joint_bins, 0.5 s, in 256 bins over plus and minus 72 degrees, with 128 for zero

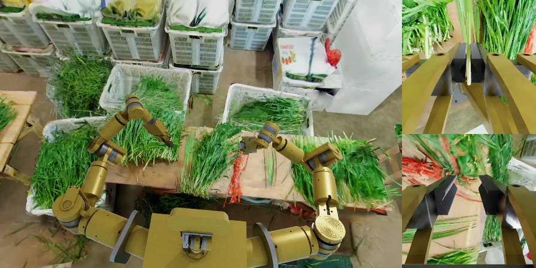R joints -19 63 35 -95 49 105 -34, 530 -217 195, 43 6 -90, 89 13 44, 30. L joints 11 72 -41 -69 -79 104 -52, 484 193 220, -6 -38 -92, -14 -91 39, 5. Camera -128 2 1420, 50 2 -86, 8 -100 3

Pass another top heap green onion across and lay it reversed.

117 112 131 117 153 78 55 87 141 142 122 133 127 104 135 1
